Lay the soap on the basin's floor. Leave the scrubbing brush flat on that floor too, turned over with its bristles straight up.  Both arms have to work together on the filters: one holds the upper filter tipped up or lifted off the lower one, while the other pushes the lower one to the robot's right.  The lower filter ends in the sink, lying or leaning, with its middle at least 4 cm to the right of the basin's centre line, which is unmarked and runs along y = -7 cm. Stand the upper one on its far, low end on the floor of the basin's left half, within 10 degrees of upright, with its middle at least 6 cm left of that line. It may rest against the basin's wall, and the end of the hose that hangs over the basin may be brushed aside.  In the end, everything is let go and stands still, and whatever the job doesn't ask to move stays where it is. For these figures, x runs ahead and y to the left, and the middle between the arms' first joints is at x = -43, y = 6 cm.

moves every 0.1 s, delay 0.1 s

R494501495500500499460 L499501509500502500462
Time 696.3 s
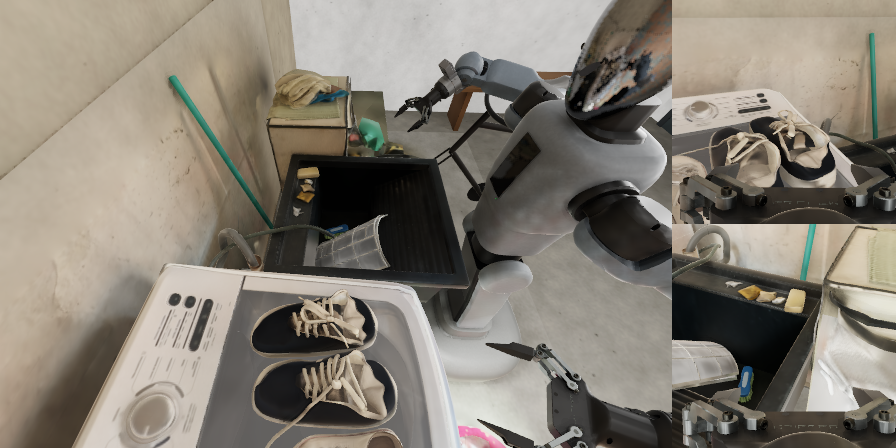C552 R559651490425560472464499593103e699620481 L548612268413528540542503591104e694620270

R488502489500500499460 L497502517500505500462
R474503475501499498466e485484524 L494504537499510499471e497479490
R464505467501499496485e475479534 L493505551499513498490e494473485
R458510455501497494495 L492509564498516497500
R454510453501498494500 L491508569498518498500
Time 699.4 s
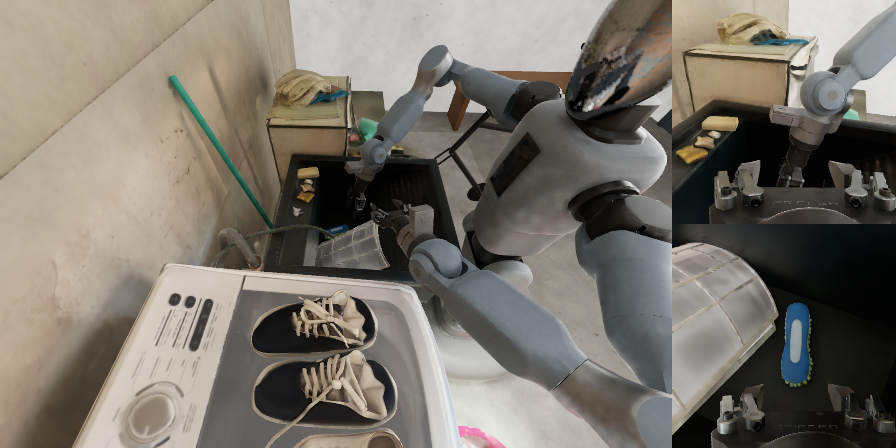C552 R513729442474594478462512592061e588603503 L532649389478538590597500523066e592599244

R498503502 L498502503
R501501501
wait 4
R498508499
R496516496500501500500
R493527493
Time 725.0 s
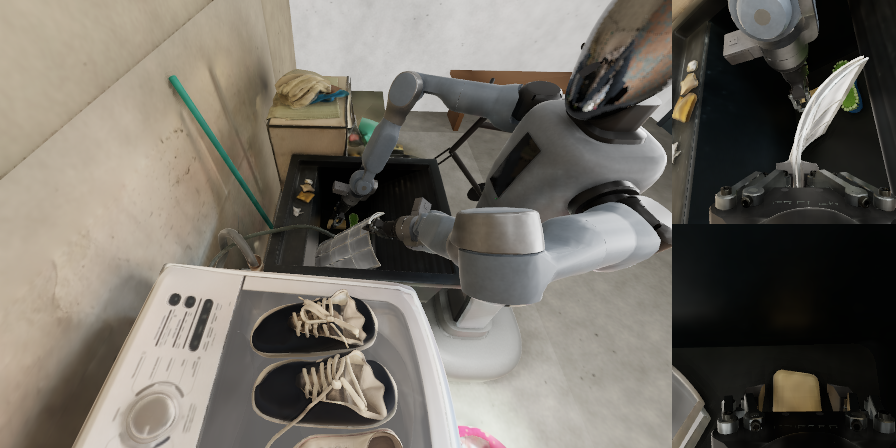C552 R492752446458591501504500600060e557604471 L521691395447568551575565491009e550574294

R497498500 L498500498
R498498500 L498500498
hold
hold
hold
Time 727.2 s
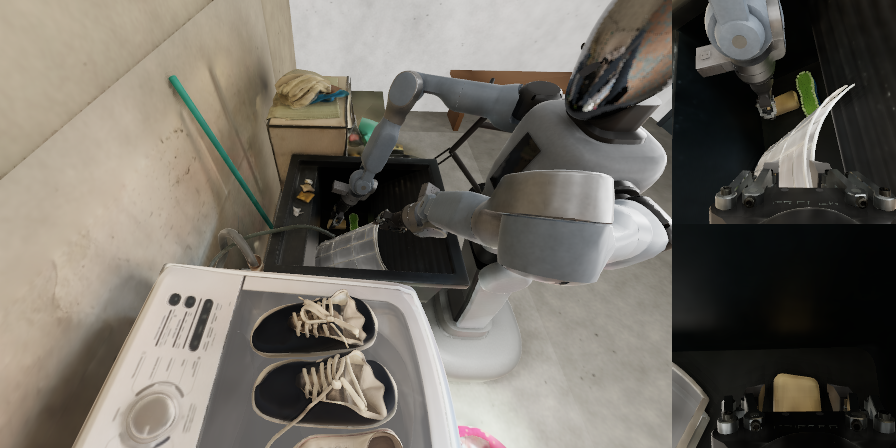C552 R491751446458591501504500600060e557604471 L532682393462579547584551482029e557558294

L500487501
L501495502
L502499502
L502499502
L502499502
L502499502
L501499501
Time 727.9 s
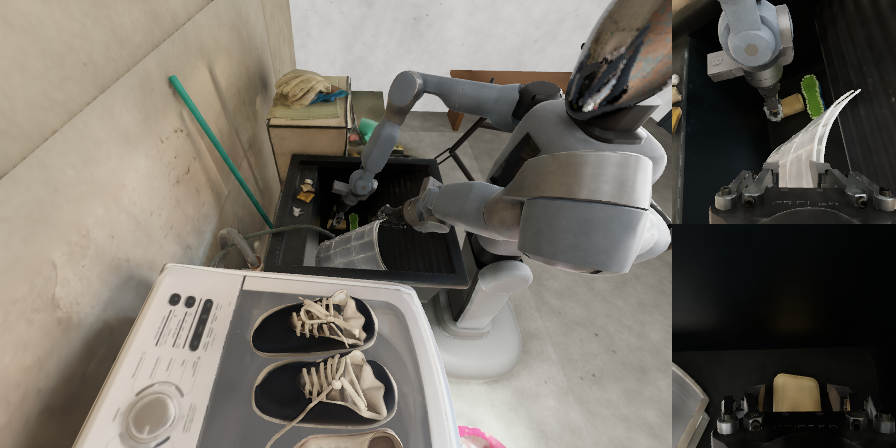C552 R491751446458591501504500600060e557604471 L532678393462579547584552482029e560553294

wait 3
R501492500
R502483499
R505467500501499501500
R510457499
R519451496503492503481 Le501494506
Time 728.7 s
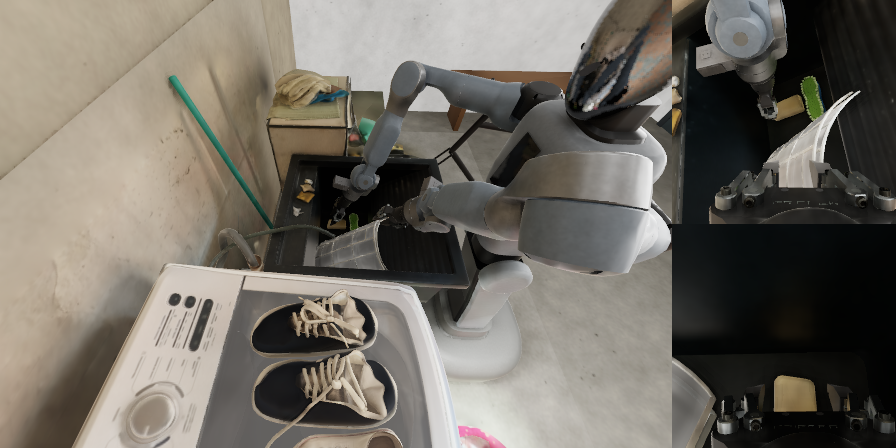C552 R492742447457590502504500600060e559596474 L532678394462579548584552482029e560553294

R527450493506486505481 Le502493507
R541450491509481507486
R546447488512476509495e525456516
R551448487513474509500e526458514
R551449486512473510500
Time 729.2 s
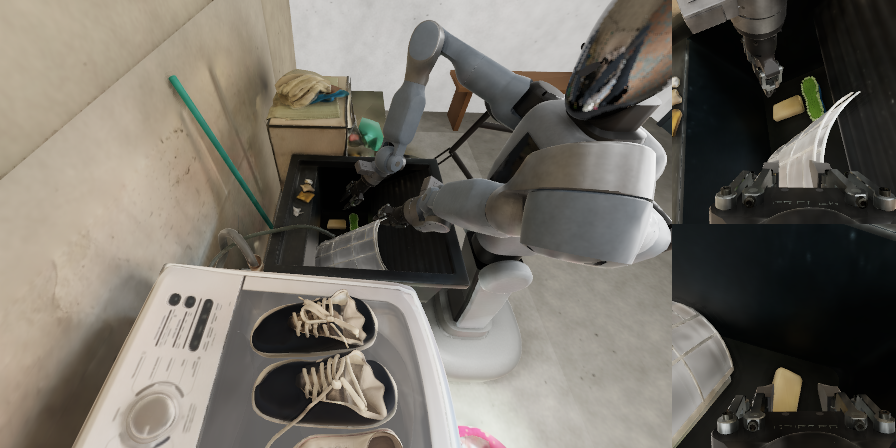C552 R506715444444583501474482595042e568574480 L532678394462579548584552482029e560552295

R547454487513472510500
R545460489514473510500
R539467490514472511500
R536474491514472511500e506482493
R531481493515473511500e502490494
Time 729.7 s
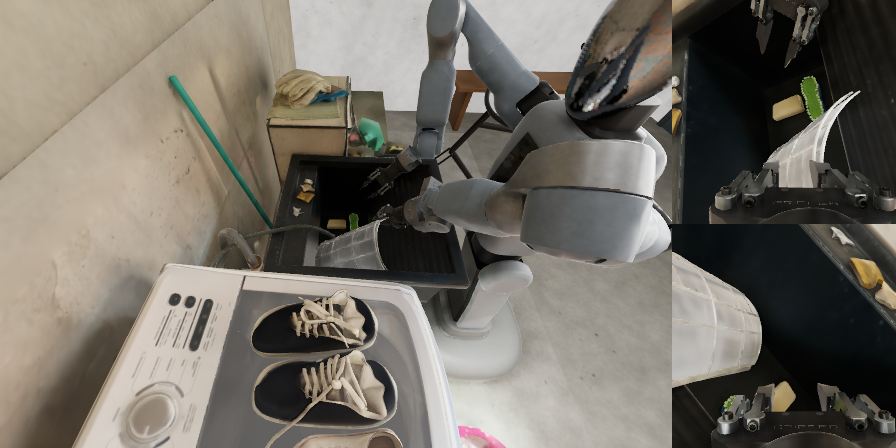C552 R526693438430570487439451563041e575557478 L532678394462579548584552482029e560552295

R528483494514474511500
R525486495513475509500 L498505498500503499500
R523487497513477509500 L495511496500505499500
R516490498510484507500e499496495 L489513493500505499500
R512495499506490504500e501498500 L490514493500505499500
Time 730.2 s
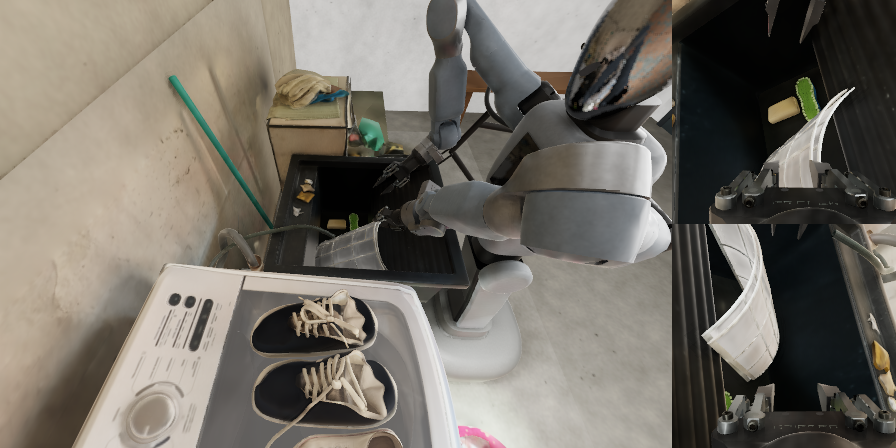C552 R538685435427561469432429519041e574553474 L531680393465579550583551477029e560552295

R504497499502496502500 L492508495
R501500502 L496503498
hold
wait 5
L498505500
L496511501499499500500
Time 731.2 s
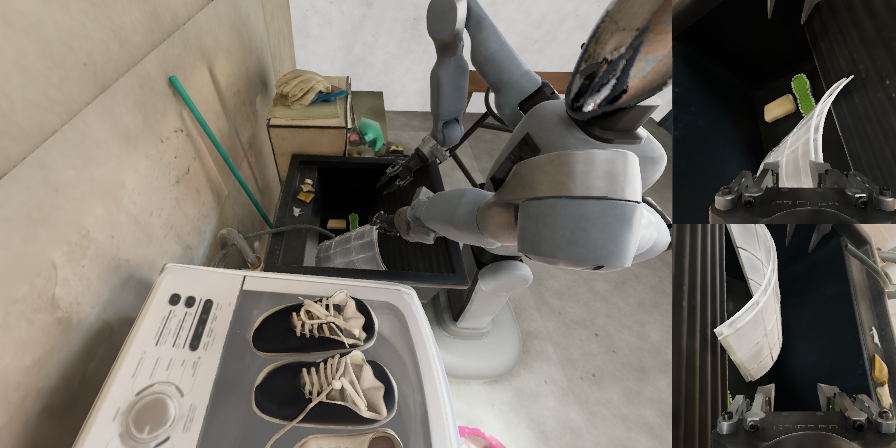C552 R540684435427561467433427512041e574552474 L529683392467580551583550475029e559554295

L497513501
L499511500
L501509499
L502509499
L502506499
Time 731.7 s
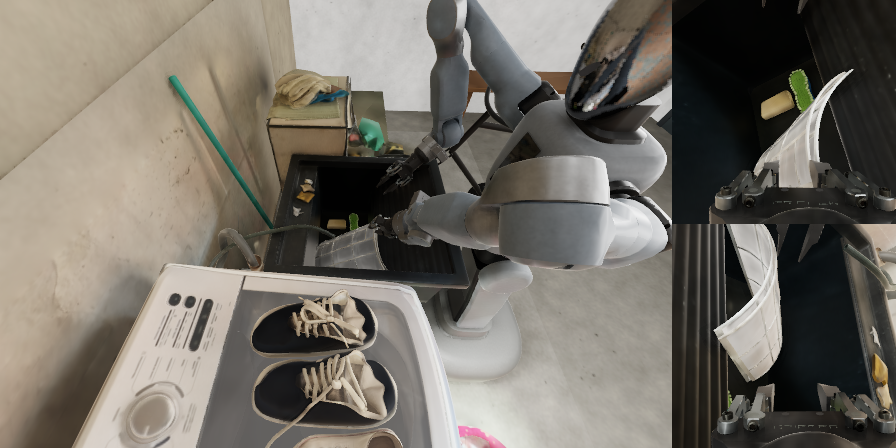C552 R540684435427561467433427512041e574552474 L529688392467580550583550475029e556557296

L501503499e498505498
Le499504497
hold
hold
hold
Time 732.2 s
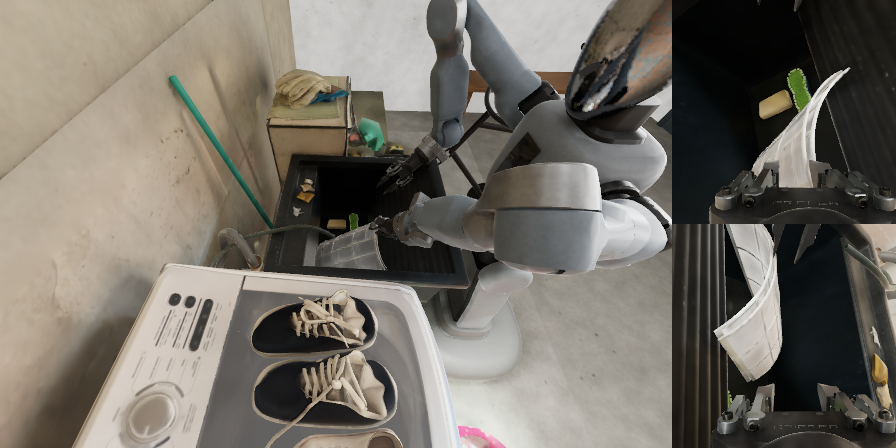C552 R540684435427561467433427512041e574552474 L529689392467580550583550475029e555559296

L497503499499500501500
L494505500499500502500
L489506501500499503500
L485506501501498505500
L485503500503497507500
L488501500505496509500e494519491
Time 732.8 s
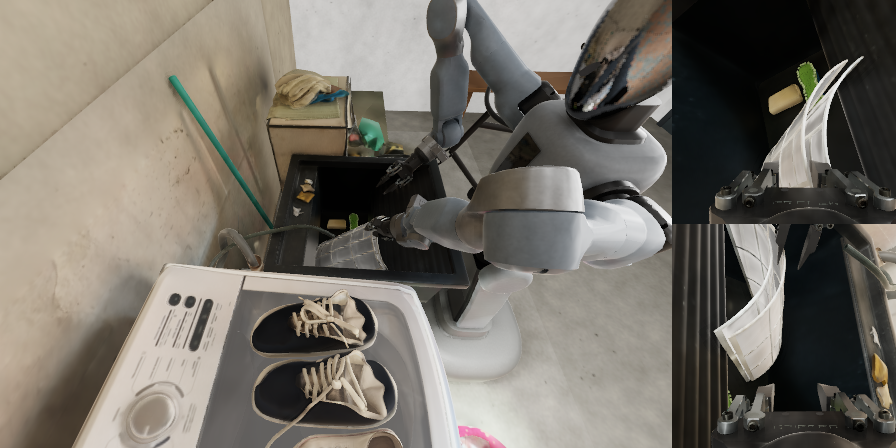C552 R540684435427561467433427512041e574552474 L524691393461577550580555477029e554562297

L492500499505496508500e495520490
L496501500504497506500
L498499501502499504470
L501501500501500501470
L501500499500500500480
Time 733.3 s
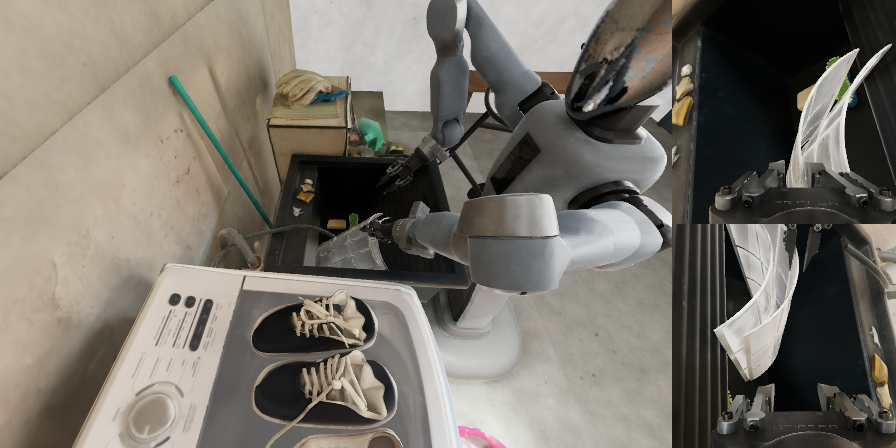C552 R540684435427561467433427512041e574552474 L520690393450569553574566484013e551569295

L502503498499500499494
L502503498499500499495
L502503498499500499495
L501503498
L501503498
L501503498
L501503498
L501503498
L501503498
L501503498
L501503498
L503494498
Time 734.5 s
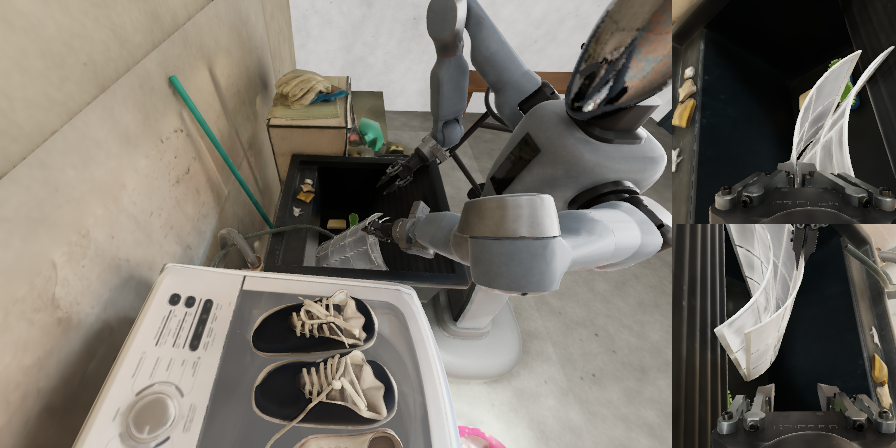C552 R540684435427561467433427512041e574552474 L520690393450568553574566484006e552568295

L505486498
L506475498
L505467499501500499500
L498454498501500498500
L495446496501500497500
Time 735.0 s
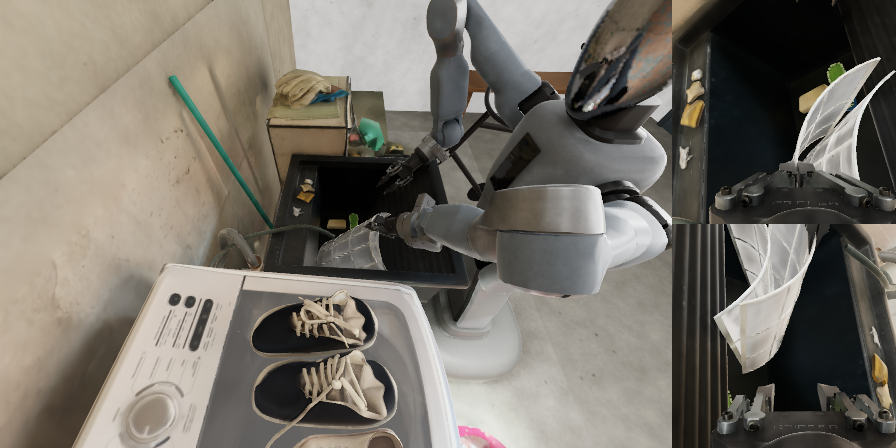C552 R540684435427561467433427512041e574552474 L522681391452571552576563484003e558561290

L492441493504494497498e537476464
L493443490507488495498e537486461
R500500491 L497456489510483494498
R500501483500499500500 L497465489511480495498
R501502464498498500500 L500475488511478494498
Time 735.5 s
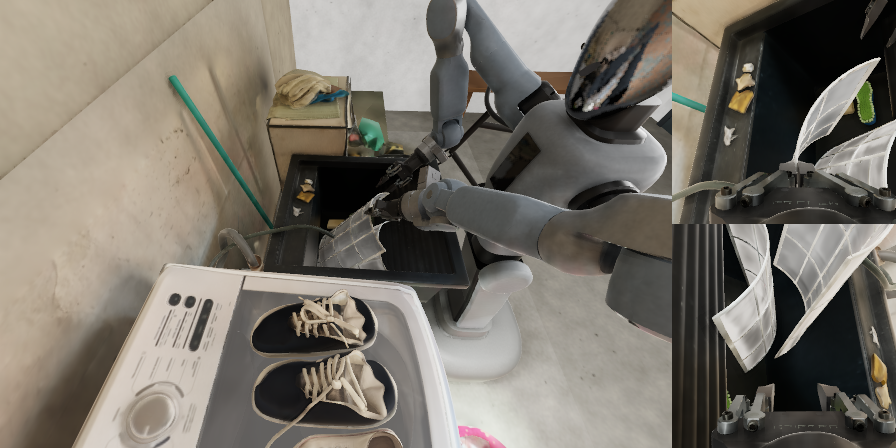C552 R539684433427560468433426512041e573554474 L520658385450571549583555507003e573551275

R501503453498498500500 L500475489511478495498e513497489
R502504442497497500500e487527506 L500477489511479495498e513493494
R502504438497496500500e485533506 L499476490511480496498
R502504441496497500500 L498481492508485498498
R502503443497497500500 L499486496505490499498
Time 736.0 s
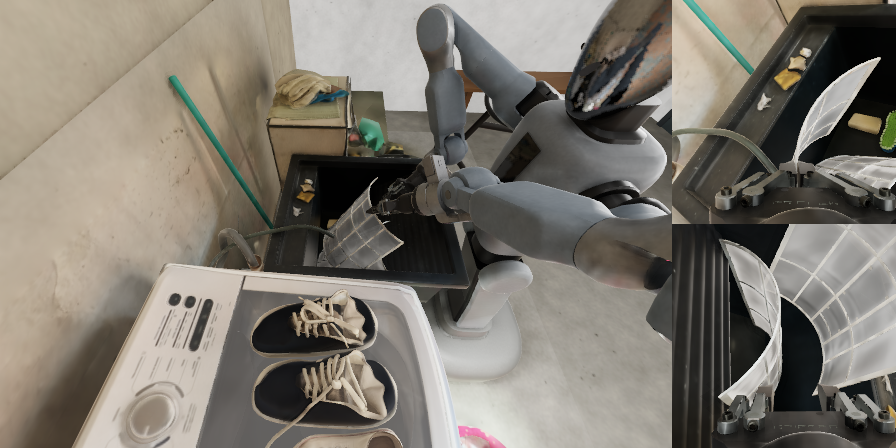C552 R539685409428559464434426512041e567564474 L520648378440569540578540547003e579551270

R502503458498498499500 L499491499503495500498
R501501470e492520499 L498494501
R500501487e498513505 L498496501e503493504
R501501495 L498496501e503492504
L499497500
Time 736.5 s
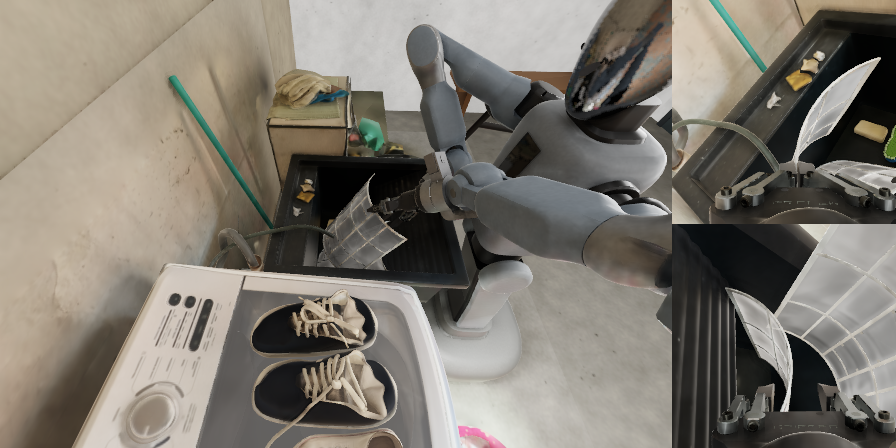C552 R539686394429558461433427512041e561574471 L520646377438569538575538554003e580550269

L499498500
L499498500
L499498501
hold
hold
hold
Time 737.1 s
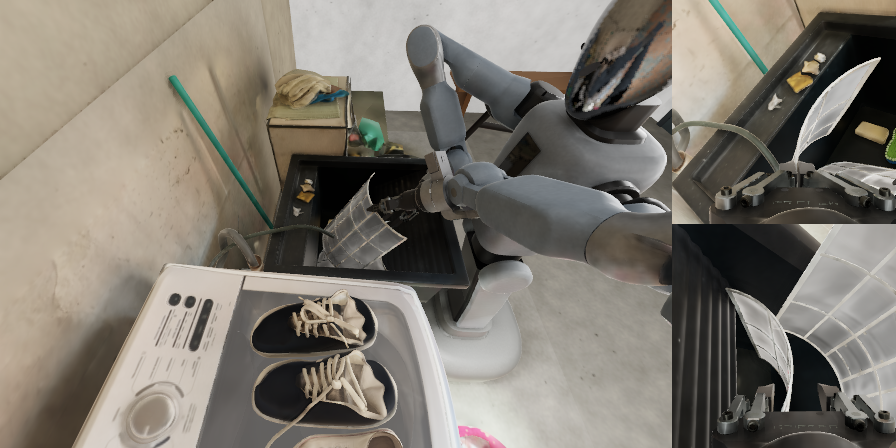C552 R539686394429558461433427512041e560575471 L520645377438568538575538554003e581549270

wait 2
R494505493499498501500
R489509487499496501500
R483513483500496501500
R480514482500497501500
R481514485
R483512490
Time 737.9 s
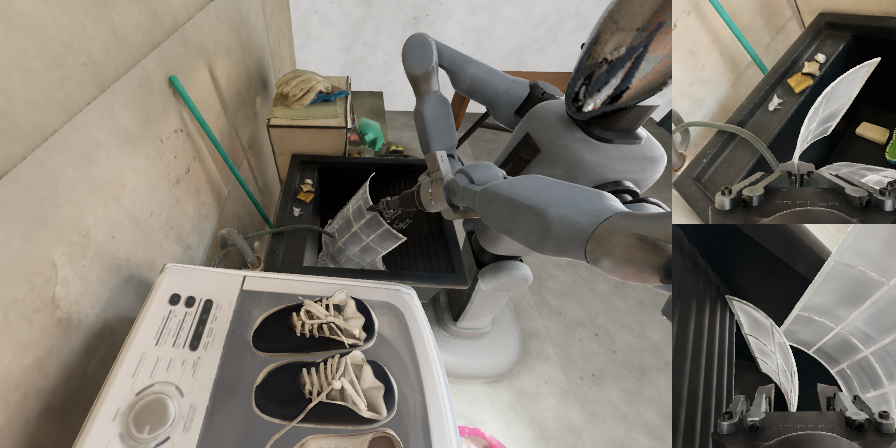C552 R533692387431557456433426509041e557578467 L520645377438568538575538554003e581549270

R490507495500500500460e499507501
R496502499500500500460e501503504
R499500501499500500471
R500500500499500500490
hold
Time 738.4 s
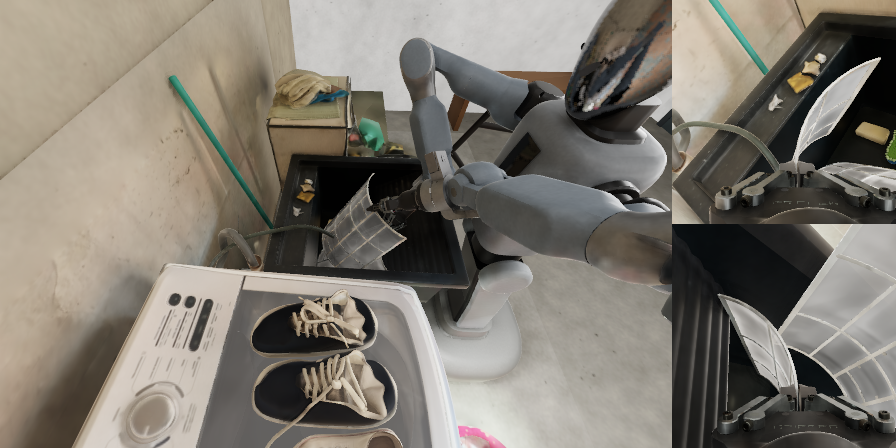C552 R530694385431557456433426509004e556581466 L520645377438568538575538554003e581549270

hold
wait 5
R507496502501500501498
R513491505502500502498
R523485506501500503498
R529481507501499504498
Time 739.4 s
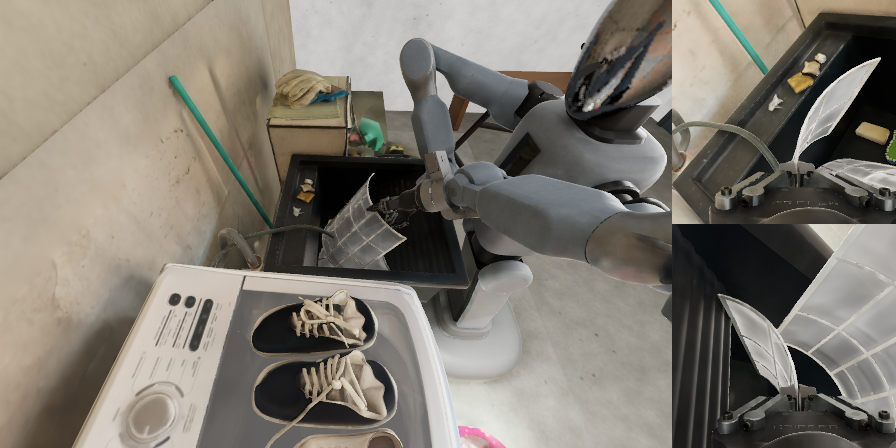C552 R533692387429556457435424509004e557581467 L520645377438568538575538554003e581549270

R526483519500499503498
R520488530500500502498e520493530
R510494547e530483539
R505497555
R501499562501500500498
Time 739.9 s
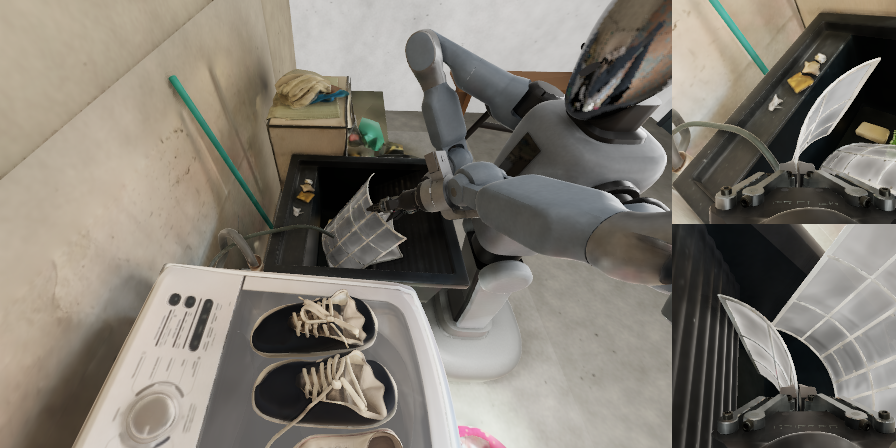C552 R543686401427552456439422508004e565577478 L520645377438568538575538554003e581549270

R501500562e536468524
R498502561e534474521
R496503558
R485510541502501499498
R475516525502500498498
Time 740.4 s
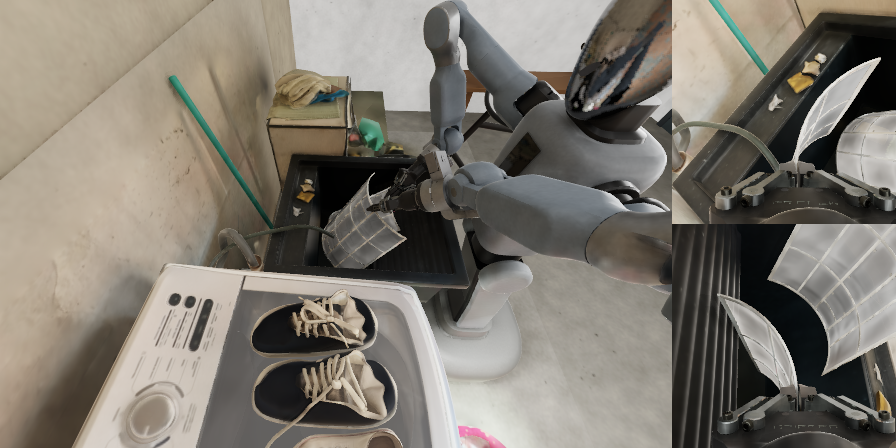C552 R542687428428553456438422508004e578564487 L520645377438568538575538554003e581549270

R474516511501499498498e500502501
R478514506501500498498e500505503
R484511503
R488508501500499498498
R493504500500499499534
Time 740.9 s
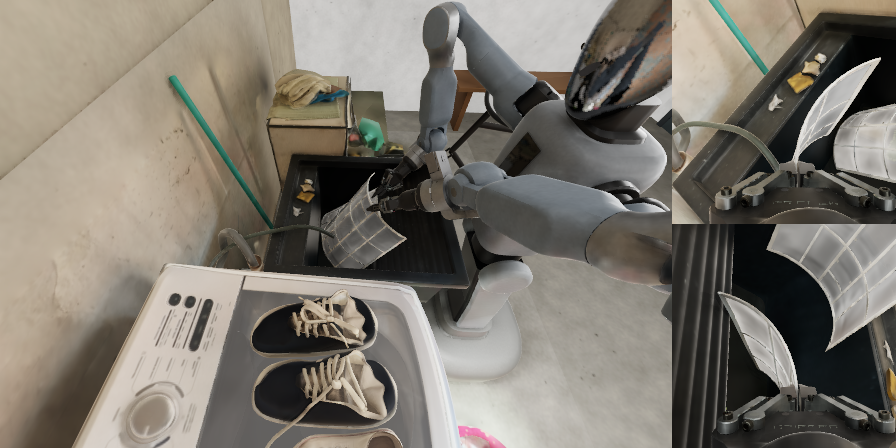C552 R532694433430556457435424508004e578565488 L520645377438568538575538554003e581549270

R497501500501499500534
R498499499500500501527
R498498498500500501510
R498498498
R498498499
